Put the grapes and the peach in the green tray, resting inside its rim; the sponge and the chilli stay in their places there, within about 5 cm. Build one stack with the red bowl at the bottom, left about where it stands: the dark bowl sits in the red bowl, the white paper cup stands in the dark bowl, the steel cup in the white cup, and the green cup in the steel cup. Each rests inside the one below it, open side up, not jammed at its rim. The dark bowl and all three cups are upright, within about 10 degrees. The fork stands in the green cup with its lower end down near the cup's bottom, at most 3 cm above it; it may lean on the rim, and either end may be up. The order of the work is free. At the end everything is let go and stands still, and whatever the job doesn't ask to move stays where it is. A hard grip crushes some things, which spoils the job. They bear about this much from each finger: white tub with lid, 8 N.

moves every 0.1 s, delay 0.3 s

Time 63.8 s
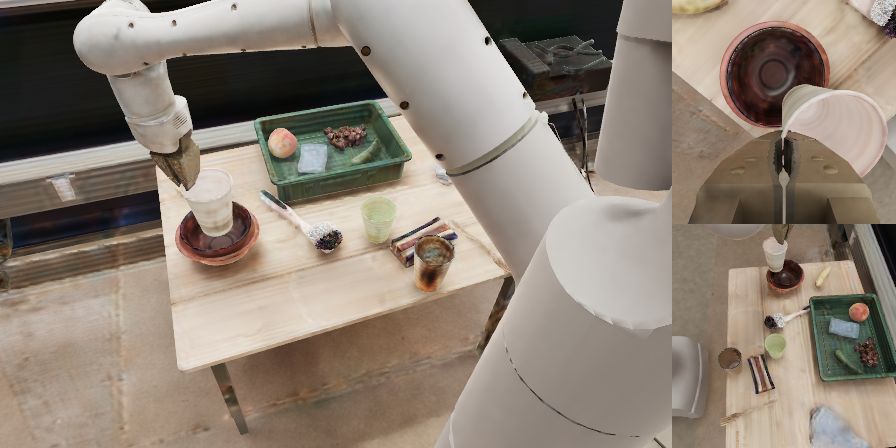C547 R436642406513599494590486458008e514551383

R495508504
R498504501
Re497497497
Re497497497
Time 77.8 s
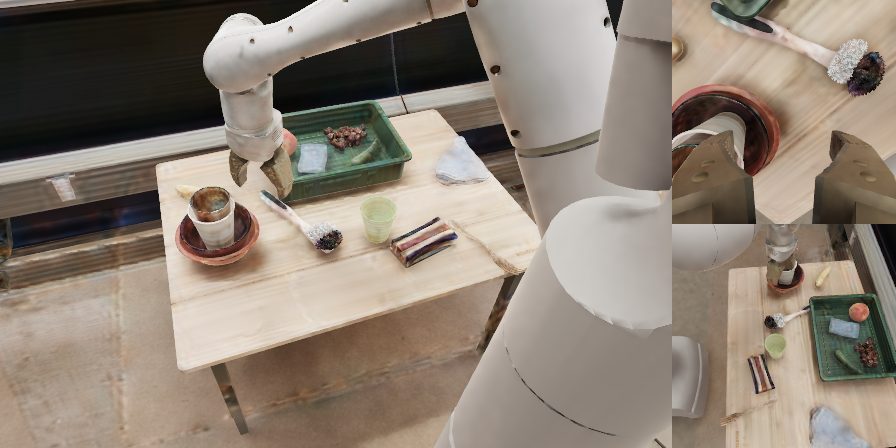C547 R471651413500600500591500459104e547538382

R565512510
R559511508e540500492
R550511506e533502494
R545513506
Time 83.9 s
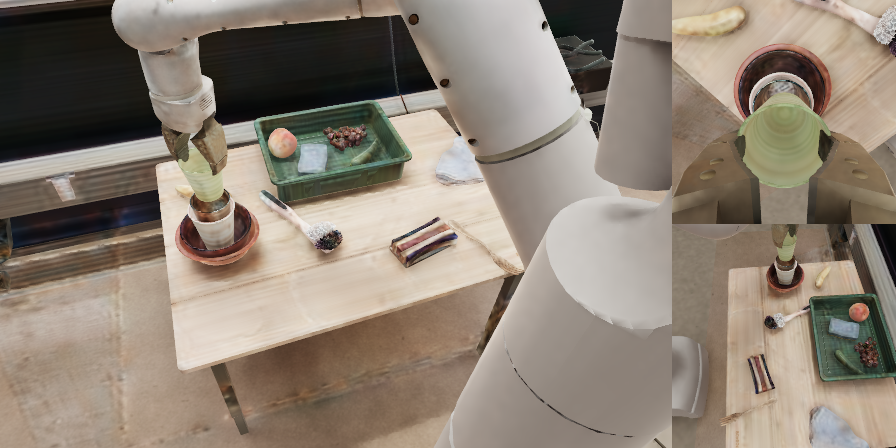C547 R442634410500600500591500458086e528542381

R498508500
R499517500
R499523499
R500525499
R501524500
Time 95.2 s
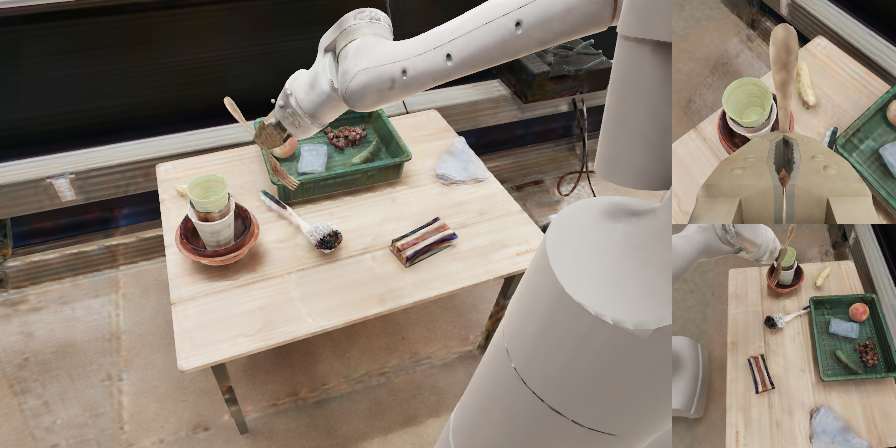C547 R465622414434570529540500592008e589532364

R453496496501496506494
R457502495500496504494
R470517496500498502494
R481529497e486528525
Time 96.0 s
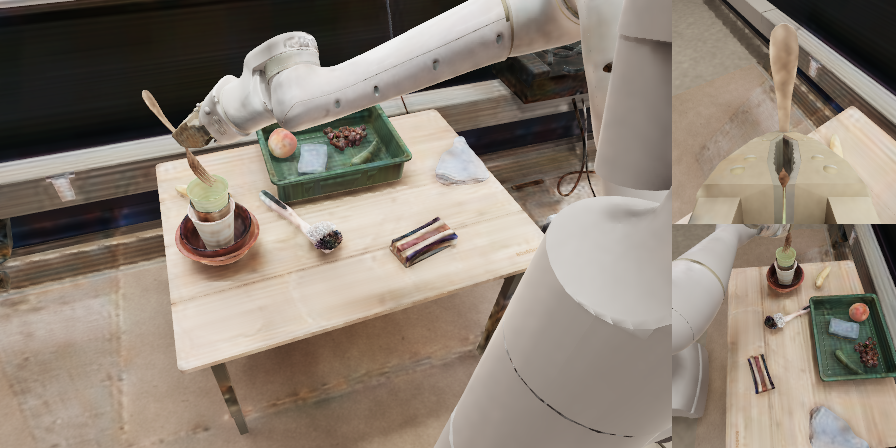C547 R433622413420555525529499596008e574547383

R500525498
R500521499
R500514499
R501510499
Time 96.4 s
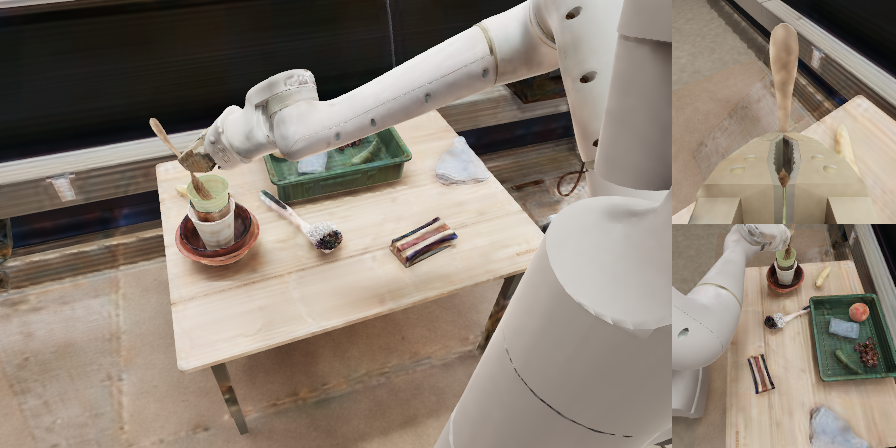C547 R433635413420555525529500596008e573556390

R500505499
R500503499
hold
hold
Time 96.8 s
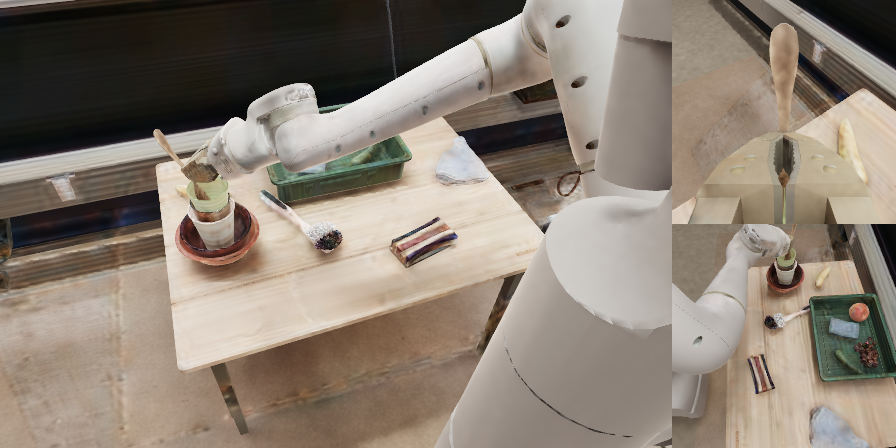C547 R433640413420555524529500596008e572560392

R500501499500499501540
R500500499500499501540
R504497499500500500533
R507494497500500500513
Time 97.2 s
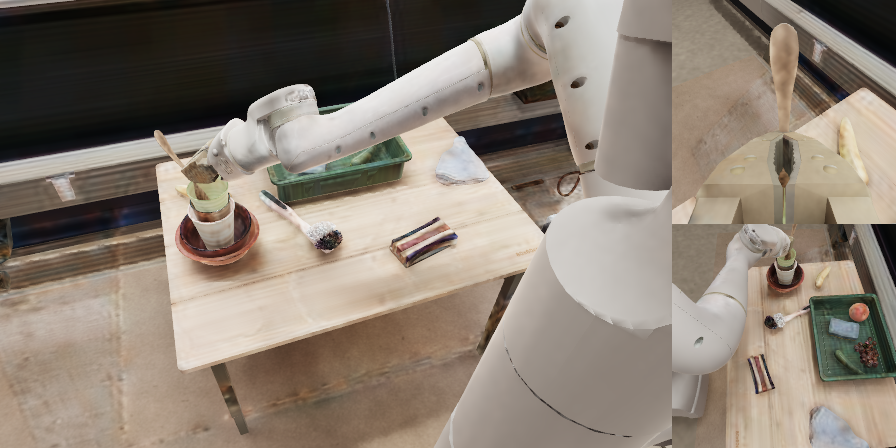C547 R433640413420555524529500596013e572560392

R516484496
R523478494
R530469494
R534466492
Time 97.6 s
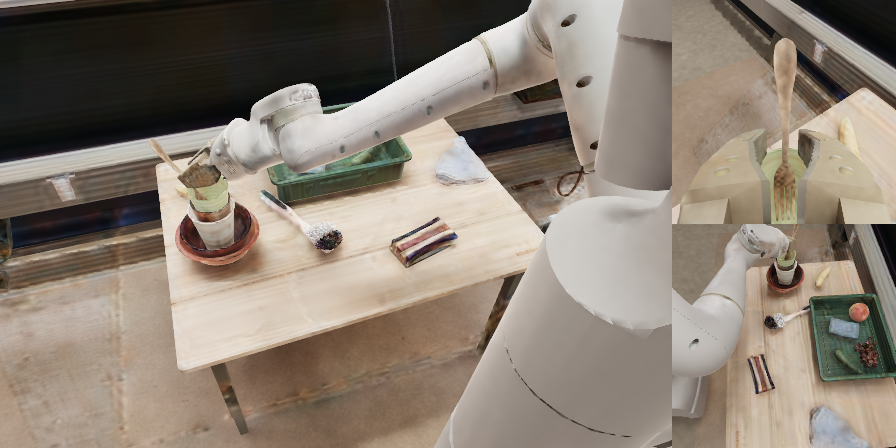C547 R435639412420555524529501596050e575558390

R531469495
R525474496
R516482497
R511488499
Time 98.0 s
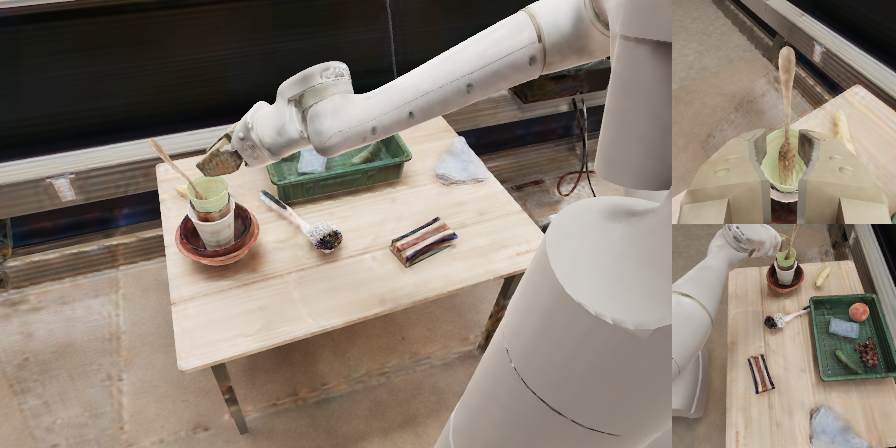C547 R447628408420555523529501596051e584548380

R505495500
R502498501
hold
hold
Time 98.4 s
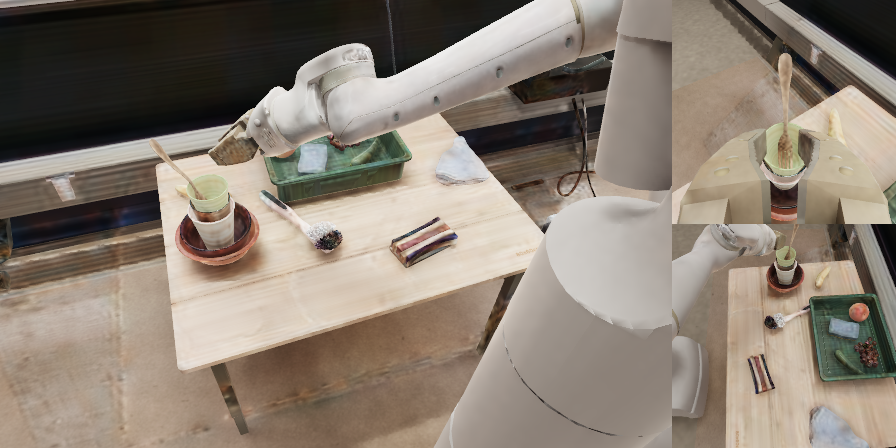C547 R452622407420555524529500596051e590541372

hold
hold
hold
hold
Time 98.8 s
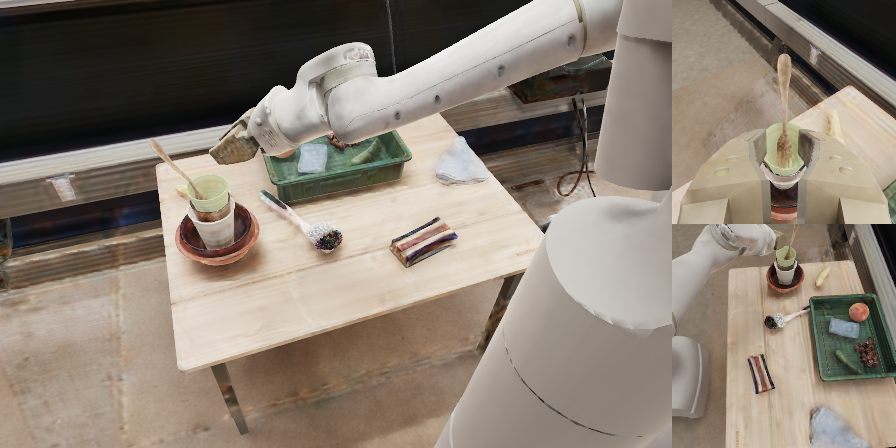C547 R453622407420555524529500596051e590540372

hold
hold
hold
hold
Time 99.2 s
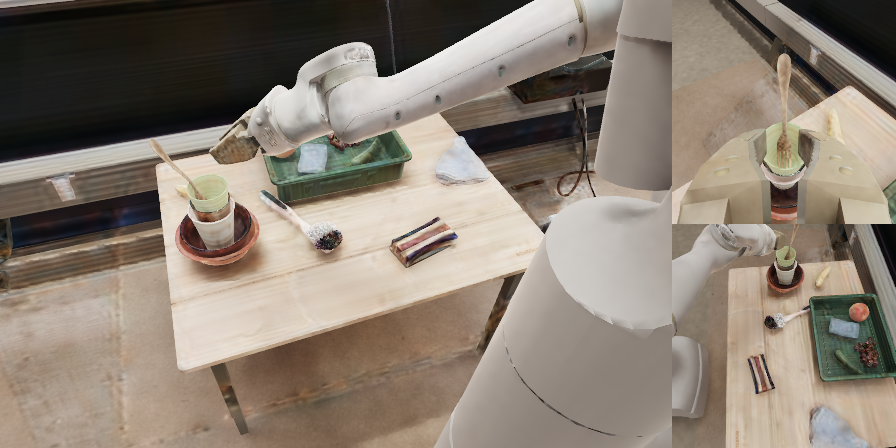C547 R453622407420555524529500596051e590540372

hold
hold
hold
hold
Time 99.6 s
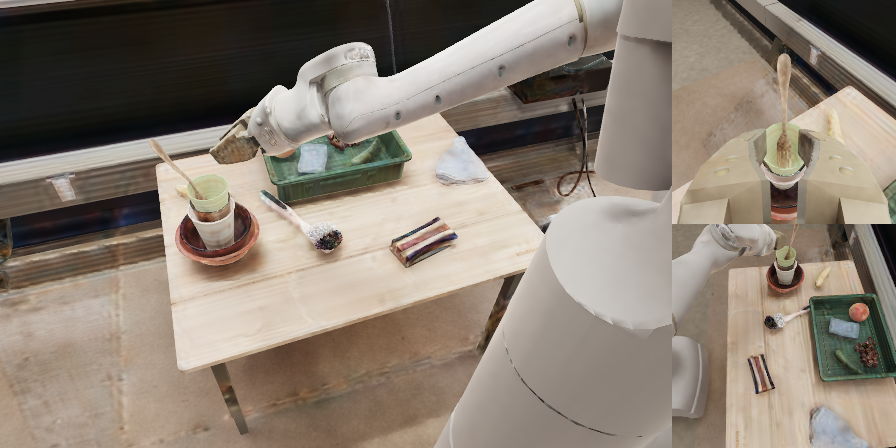C547 R453622407420555524529500596051e590540372

done
